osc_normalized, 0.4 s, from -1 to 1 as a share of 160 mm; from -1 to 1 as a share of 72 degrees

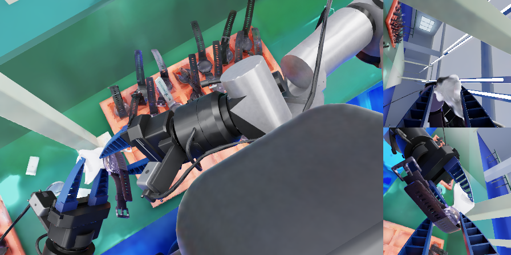R 262 108 314, 22 84 -50, 73 19 65, 43. L 273 144 325, 63 -72 31, 12 48 87, 43. Camera 129 26 897, 19 -12 -97, -52 -86 0

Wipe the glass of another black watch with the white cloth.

[0.003, -0.002, 0.003, -0.001, 0.002, -0.001, 1.00, -0.021, -0.062, -0.107, 0.000, -0.001, -0.003, 1.00]
